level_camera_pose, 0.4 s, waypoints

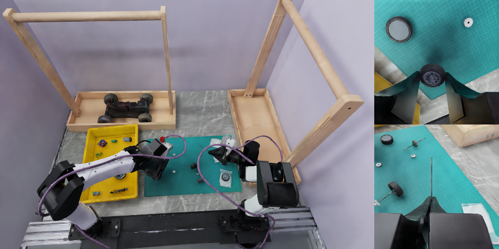R 119 887 453, -89 15 44, 42 -11 90, 1. L -132 918 359, 21 94 28, 87 -6 -48, 38. Camera 972, 1 82 57, 100 -1 0
R530722363411515544542489590001 L467729340521594528587494452038

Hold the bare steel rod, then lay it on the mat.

R530722363411515544542489590000 L465736340516594529589498455023
